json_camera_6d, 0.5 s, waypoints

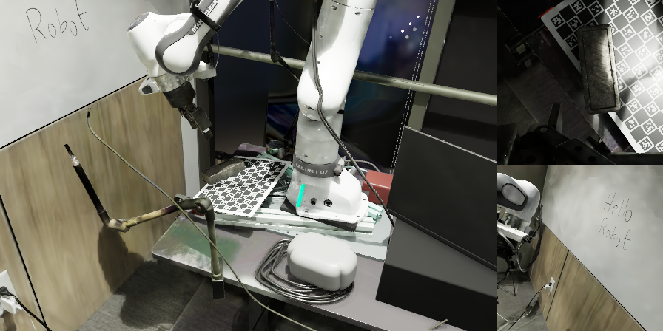R -128 -93 1217, 39 71 59, 49 38 -78, 88. Camera 790, 0 -84 -55
{"arm": {"position": [-0.128, -0.093, 1.217], "rotation": [0.780, -0.592, 0.202, 0.491, 0.380, -0.784], "gripper": 0.088}}

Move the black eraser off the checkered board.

{"arm": {"position": [-0.133, -0.078, 1.233], "rotation": [0.703, -0.667, 0.246, 0.572, 0.325, -0.753], "gripper": 0.088}}
